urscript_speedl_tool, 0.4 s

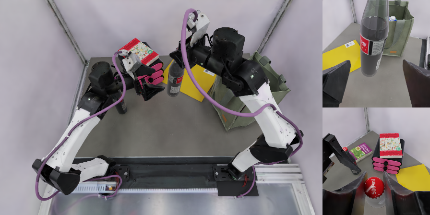R 31 454 472, -70 14 70, 71 0 71, 27. L -36 550 436, 93 2 38, 38 -1 -93, 85. Camera 959, -3 87 49, 100 4 0

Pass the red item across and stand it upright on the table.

speedl(in_tool([-0.001, 0.001, 0.002, 0.00, -0.01, 0.00]), a=5) # right
rq_move(255) # right
speedl(in_tool([-0.035, -0.013, 0.111, -0.01, -0.02, 0.25]), a=5) # left
rq_move(1) # left
